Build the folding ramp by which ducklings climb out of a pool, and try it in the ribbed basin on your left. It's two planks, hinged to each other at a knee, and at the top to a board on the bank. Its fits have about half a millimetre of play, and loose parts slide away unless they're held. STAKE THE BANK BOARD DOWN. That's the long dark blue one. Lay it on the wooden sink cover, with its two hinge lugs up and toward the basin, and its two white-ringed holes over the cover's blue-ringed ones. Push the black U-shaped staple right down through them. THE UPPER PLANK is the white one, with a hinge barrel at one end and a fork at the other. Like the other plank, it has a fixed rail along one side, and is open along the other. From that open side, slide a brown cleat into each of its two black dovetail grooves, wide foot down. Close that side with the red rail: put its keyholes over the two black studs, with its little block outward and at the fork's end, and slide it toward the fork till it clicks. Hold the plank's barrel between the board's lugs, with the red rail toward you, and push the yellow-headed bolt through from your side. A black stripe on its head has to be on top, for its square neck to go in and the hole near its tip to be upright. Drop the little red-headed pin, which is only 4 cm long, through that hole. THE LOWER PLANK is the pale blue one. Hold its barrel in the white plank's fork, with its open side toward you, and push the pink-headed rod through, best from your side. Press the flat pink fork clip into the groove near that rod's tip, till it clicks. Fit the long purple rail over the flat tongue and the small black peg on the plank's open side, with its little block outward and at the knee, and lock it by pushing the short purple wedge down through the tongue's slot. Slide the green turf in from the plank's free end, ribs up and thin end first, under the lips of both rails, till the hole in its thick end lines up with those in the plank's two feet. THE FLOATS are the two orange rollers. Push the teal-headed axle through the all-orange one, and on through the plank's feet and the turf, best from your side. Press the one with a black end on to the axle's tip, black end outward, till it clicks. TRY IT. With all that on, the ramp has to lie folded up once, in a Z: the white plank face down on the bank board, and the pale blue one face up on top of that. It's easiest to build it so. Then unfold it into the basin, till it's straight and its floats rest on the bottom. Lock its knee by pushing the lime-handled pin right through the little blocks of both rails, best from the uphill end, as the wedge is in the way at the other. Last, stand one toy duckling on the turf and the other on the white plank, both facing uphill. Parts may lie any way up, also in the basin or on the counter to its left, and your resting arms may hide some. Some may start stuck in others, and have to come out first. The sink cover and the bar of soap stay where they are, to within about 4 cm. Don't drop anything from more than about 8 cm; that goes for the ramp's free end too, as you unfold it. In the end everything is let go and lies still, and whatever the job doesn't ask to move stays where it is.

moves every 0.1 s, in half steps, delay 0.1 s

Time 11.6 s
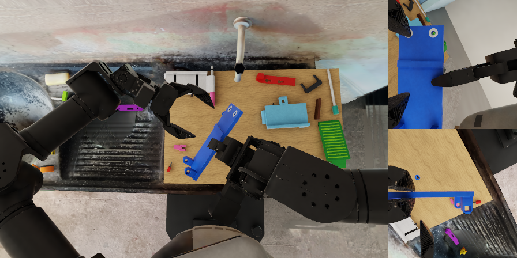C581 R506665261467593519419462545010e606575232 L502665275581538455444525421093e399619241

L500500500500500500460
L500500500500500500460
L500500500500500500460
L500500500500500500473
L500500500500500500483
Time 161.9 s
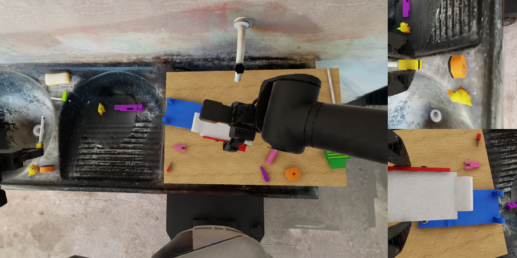C581 R514689275474597504519501598088e586572242 L345705260499597525400499501017e391574217

R501500506
R503500506
R503500506
R503500506
R503500504
R504500503
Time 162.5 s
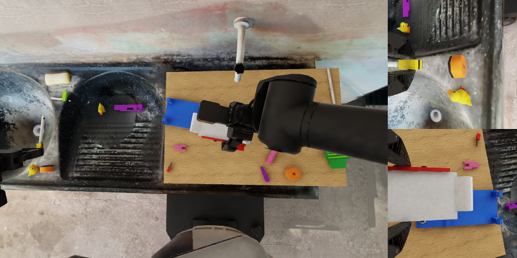C581 R514689276475597504519501598088e585573243 L345705260499597525400499501017e391574217

R502498502
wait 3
R496504503500498498490e495506505
R480514512500494498490e487528521
R457526519502490498490e479558538
R438536526502488498490e473584549
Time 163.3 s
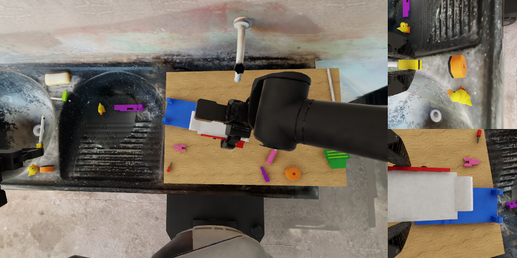C581 R511692279477597505516498599088e583579247 L345705260499597525400499501017e391574217

R425542531502492502490e469606550
R423544530e470616544
R434546526497506506490e470618532
R445544519493510507490e475608521
R464538513493512505490e480588512
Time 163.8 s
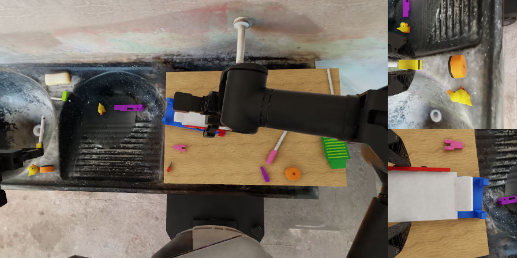C581 R498701288476597507515497599088e577601255 L345705260499597525400499501017e391574217

R477526505494508503490e487556504
R486512498e494524501
R495502495
R497500496
R499502496
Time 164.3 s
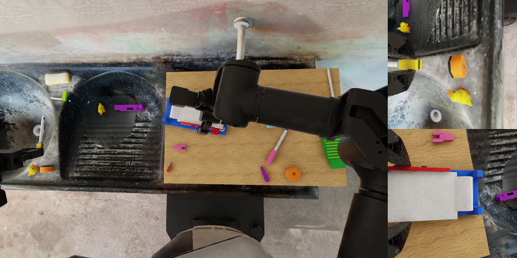C581 R494705289475597505519500598088e574612257 L345705260499597525400499501017e391574217

R499502496
R499502496
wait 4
R498500500
R496500501
R494502501
R494502501
R496502501
R496502501
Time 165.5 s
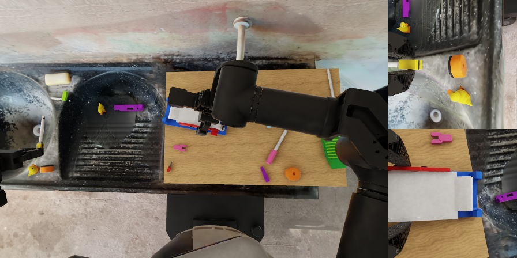C581 R493706289475597504519501598088e573612257 L345705260499597525400499501017e391574217

R496502501
R494502501
R494502503
R494502503
R496502503
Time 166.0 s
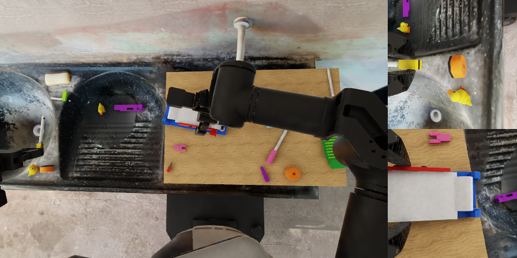C581 R492706289475597504519500598088e572612257 L345705260499597525400499501017e391574217

R496504501
R496504501
R494504501
R494504503
R494504503
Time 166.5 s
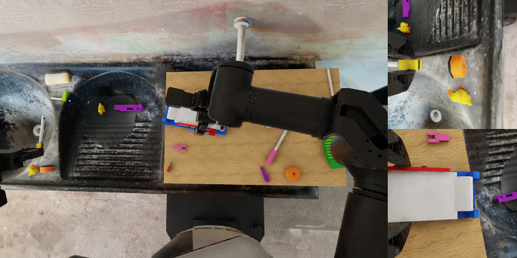C581 R491707289475597504519501598088e571613257 L345705260499597525400499501017e391574217

R495502505
R496502503
R494504503
R492504503
R491504505
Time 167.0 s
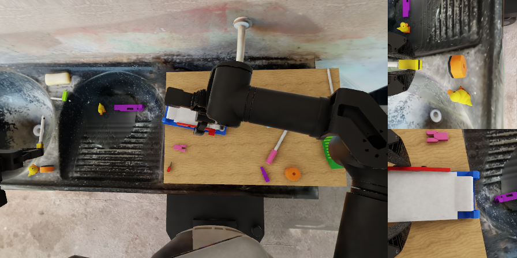C581 R491708289476597504519501598088e571613257 L345705260499597525400499501017e391574217

R500500500
R500500500500500500490
hold
hold
hold
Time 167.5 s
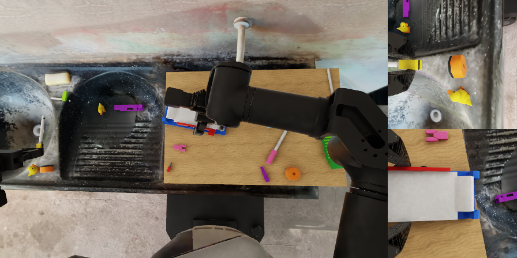C581 R491708289476597504519501598088e570613257 L345705260499597525400499501017e391574217

hold
R504494501499500496490
R508488501499502490490
R506490503501502494490
R499494504
R501498504
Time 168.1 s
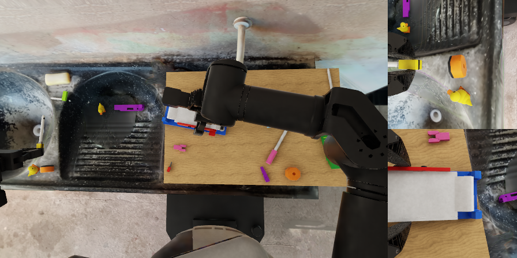C581 R492707289480598503520501598088e568612258 L345705260499597525400499501017e391574217

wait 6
R498500500
R496500499
R496500499
R494502501
R494502501
R494504499
R496506499
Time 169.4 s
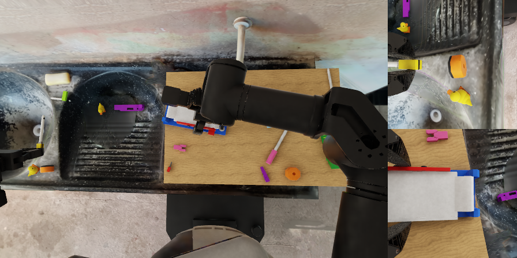C581 R491707290479598504520500598088e567612258 L345705260499597525400499501017e391574217

R496506499
R496506497
R496506497
R500500500
R500500500
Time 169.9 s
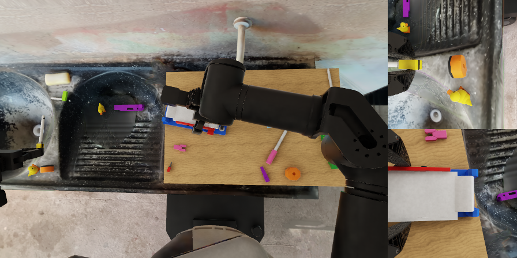C581 R490707290479598504520500598088e567612258 L345705260499597525400499501017e391574217

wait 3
R500502498
R499500496
R499500496
R501500496
hold
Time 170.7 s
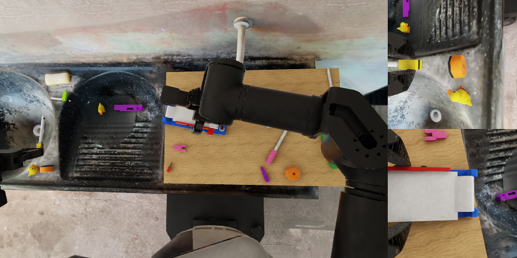C581 R490707290479598504520500598088e567612258 L345705260499597525400499501017e391574217

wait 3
R500502498
R498504500
R498504500
R498504500
R498506502
R496506501
R498504502
hold
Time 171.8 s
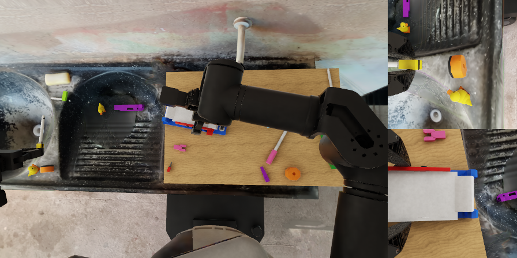C581 R490708290479598504520501598088e566612258 L345705260499597525400499501017e391574217

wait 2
R496502501
R494504501
R496504501
R498504500
R496504499
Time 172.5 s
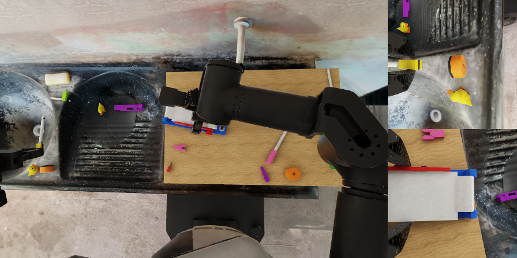C581 R489708290479598504520500598088e565613258 L345705260499597525400499501017e391574217

R496504501
R496504501
R496504501500500498490
R496504501
R498504500
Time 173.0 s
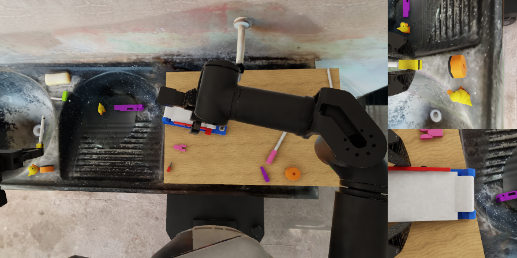C581 R488709290480598504520500598088e564613258 L345705260499597525400499501017e391574217

R500504500
R498504500
R498504500
R498504500500500498490
R498504502
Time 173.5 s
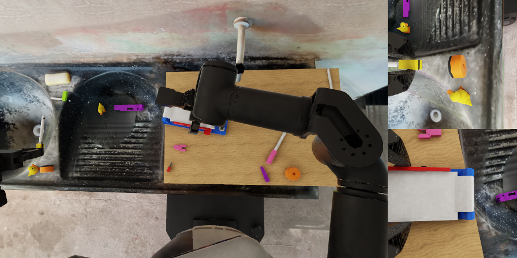C581 R487710290480598504520500598088e563614258 L345705260499597525400499501017e391574217

hold
hold
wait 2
L532508490500496488490e493502489
L617524469498488453490e471510458
L725524459498482411490e446528422
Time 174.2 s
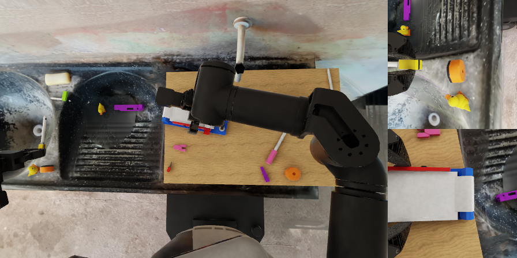C581 R487710290481598504520500598088e562614258 L354707256512596524401513497017e388576212

L804486477501484385490e436550407
L820426506506492378490e441564412
L772388518508500392490e454566433
L669406516509504431490e473548460
L567456511506502473490e490522485
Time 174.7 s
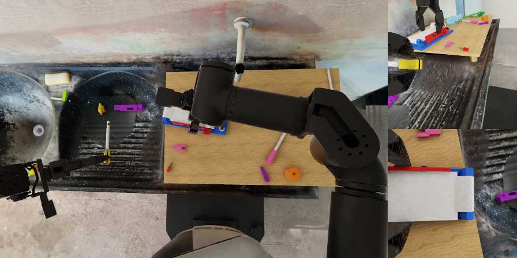C581 R487710290481598504520500598088e562614258 L418693253580553526447584492017e377586197

L514490504
hold
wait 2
L504502499500500498490e496508497
L509508495501500490490e489530491
L515518490502502482490e482560482
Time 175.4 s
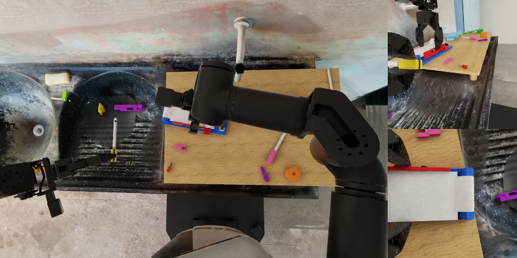C581 R487710290481598504520500598088e562614258 L424690254585546527454589494017e375591194

L526528489503502476490e479588479
L542534489504504470490e482608482
L562540490502506466490e491624493
L578542492503510464490e503630504
L590538494502514466490e514626518
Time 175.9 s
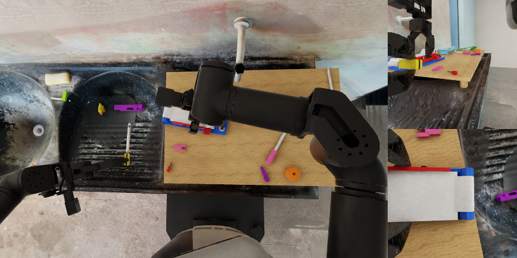C581 R487710290481598504520500598088e562614258 L436699250595520522480598498017e373616192

L593532496500516470490e525614527
L587524497501516474490e528596530
L571516499503514480490e528572530
L544508500500510488490e519544521
L518502502499504494490e509518509
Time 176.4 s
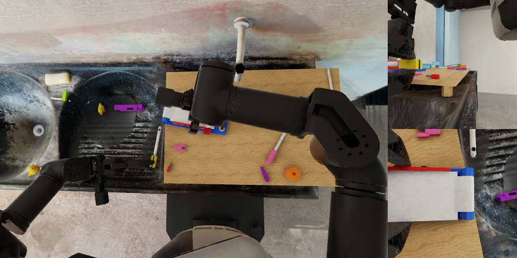C581 R487710290481598504520500598088e562614258 L455705249600501509499600500017e377638197

L504500503
hold
hold
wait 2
L499500504
L501500506
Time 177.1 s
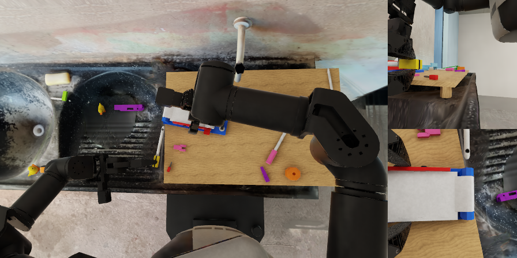C581 R487710290481598504520500598088e562614258 L455705249600500509500600500017e378640198

L501500504
L501500504
hold
L501500504
L501500504
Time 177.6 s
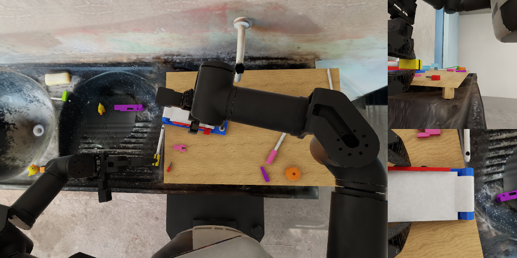C581 R487710290481598504520500598088e562614258 L456705250600499509501600500017e378640198

L501498506
L499498506
L499500506
L501500504
L501498504
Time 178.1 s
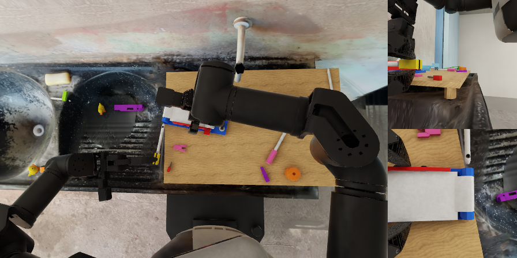C581 R487710290481598504520500598088e562614258 L456705251600500509501600500017e379641199

L501498506
L501500506
L501500506
L501500506
L501500506
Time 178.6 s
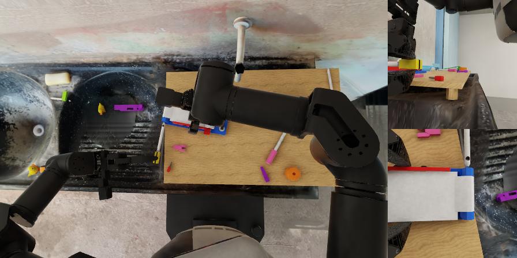C581 R487710290481598504520500598088e562614258 L456705252600499509501600500017e379641199

L501500506
L499500506
L499500506
L501500504
L501500504
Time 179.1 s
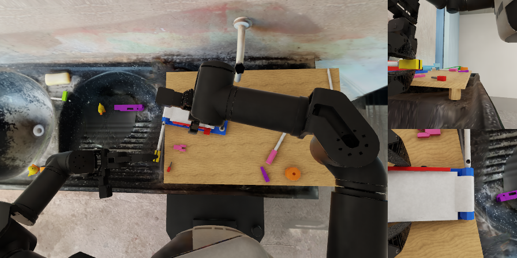C581 R487710290481598504520500598088e562614258 L456705254600499509501600500017e380642200

L501500504
L501500506
L501500506
L501500506
L501500506
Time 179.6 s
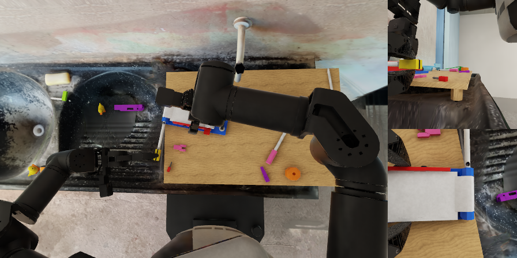C581 R487710290481598504520500598088e562614258 L457705255600499509501600500017e380642201

L501500506
L499500506
L499500506
L501500506
L501498506
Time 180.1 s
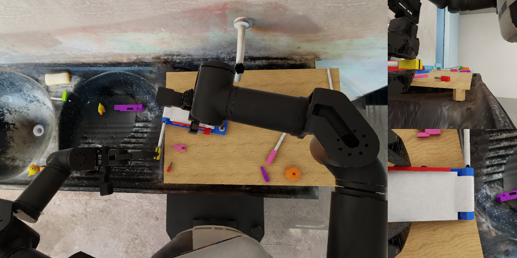C581 R487710290481598504520500598088e562614258 L457705256600500509501600500017e380643201

L501498506
L501500506
L501500506
L499500504
L499500504
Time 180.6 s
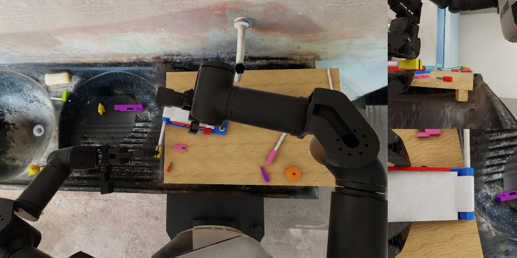C581 R487710290481598504520500598088e562614258 L457705257600500509500600500017e381644202

L501500506
L501498506
L501498506
L499500506
L499500504
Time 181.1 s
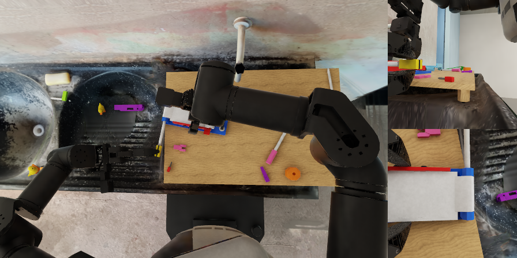C581 R487710290481598504520500598088e562614258 L457705258600500509500600500017e381644203

hold
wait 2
L502498512
L505498523
L505500527
L505500525
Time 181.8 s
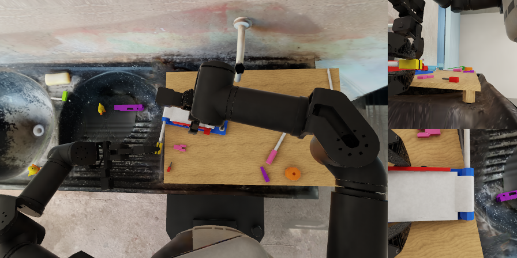C581 R487710290481598504520500598088e562614258 L458705261600500509500600499017e382645204

L505498523
L503498521
L502500514
L502500512
L502498514
